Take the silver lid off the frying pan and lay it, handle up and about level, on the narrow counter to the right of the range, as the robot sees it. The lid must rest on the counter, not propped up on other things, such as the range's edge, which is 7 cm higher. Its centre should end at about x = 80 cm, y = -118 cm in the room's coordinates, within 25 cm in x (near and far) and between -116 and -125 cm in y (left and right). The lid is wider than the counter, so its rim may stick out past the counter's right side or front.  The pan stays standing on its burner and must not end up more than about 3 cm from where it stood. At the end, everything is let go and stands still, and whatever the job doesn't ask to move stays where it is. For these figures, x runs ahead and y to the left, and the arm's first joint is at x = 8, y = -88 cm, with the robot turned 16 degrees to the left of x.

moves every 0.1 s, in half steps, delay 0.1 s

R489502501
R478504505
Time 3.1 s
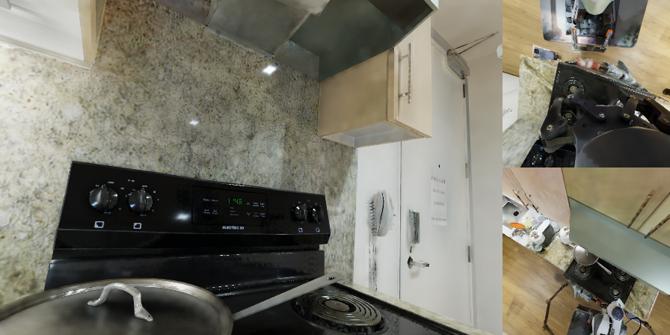C491 R602478316502600500435501424089e692394239

R448508509502496504500
R421510513503496505500
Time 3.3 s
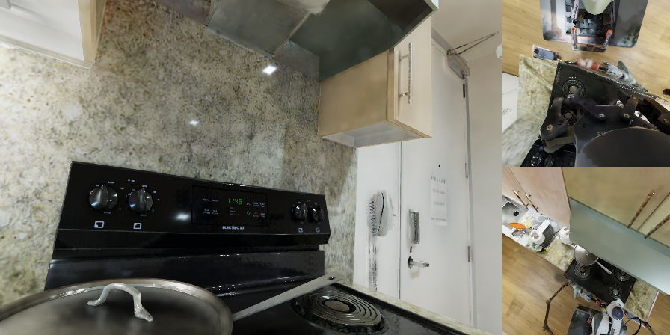C491 R601479317502600500436501423089e691394240

R423506512503496505500
R412508513501496506500
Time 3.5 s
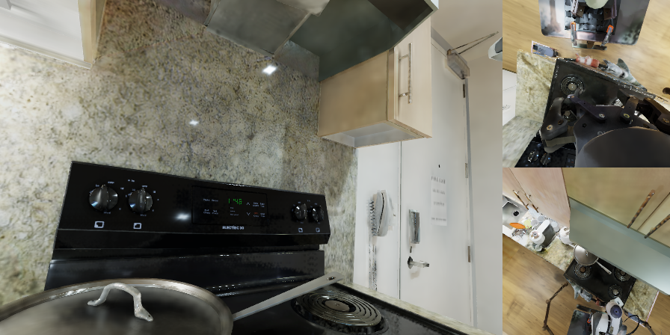C491 R596480318500600502438502422089e688393242

R404508515500496509500
R394510516501496511500
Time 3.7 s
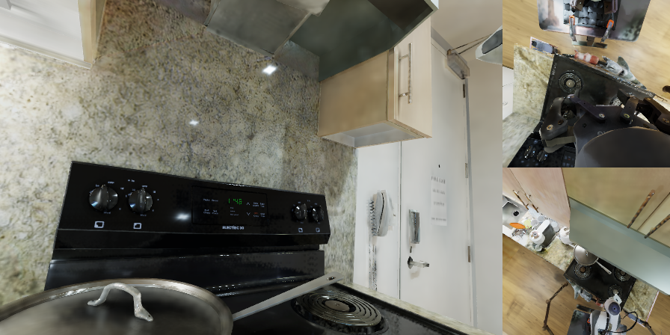C491 R592480318499600503439502421089e686392244

R417506513499498507500
R414508513500498509500
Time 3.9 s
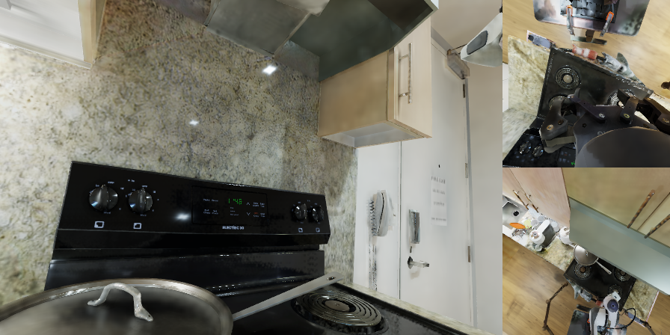C491 R586482319497600504440501420089e683391247

R406508514501496511500
R396510515502494513500
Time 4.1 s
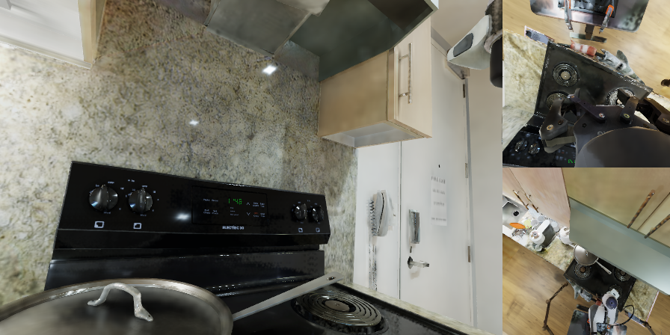C491 R580483320495600504441501419089e679390249

R416508512500496509500
R414510513500496509500
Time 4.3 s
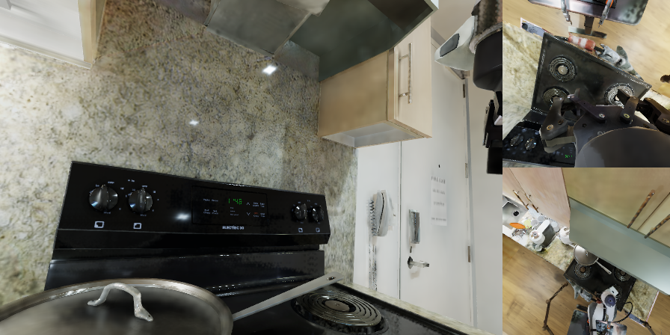C491 R573484321492600506443500418089e675389252

R408510513501494511500
R396512515503492514500
